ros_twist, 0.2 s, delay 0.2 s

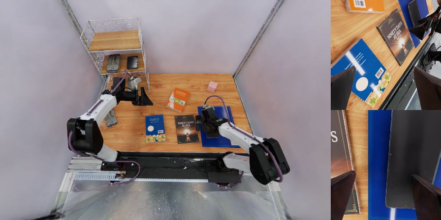R 241 -242 37, 50 -3 -86, 1 -100 4, 83. L 332 136 191, 29 -81 -50, -41 -58 70, 84. Camera -114 11 864, 51 2 -86, 2 -100 -1

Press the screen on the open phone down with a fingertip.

right_twist: {linear: {x: 0.067, y: 0.009, z: 0.087}, angular: {x: 0.04, y: -0.28, z: 0.01}}
right_gripper: {position: 0.084}
left_twist: {linear: {x: 0.000, y: 0.000, z: 0.000}, angular: {x: 0.00, y: 0.00, z: 0.00}}
left_gripper: {position: 0.084}
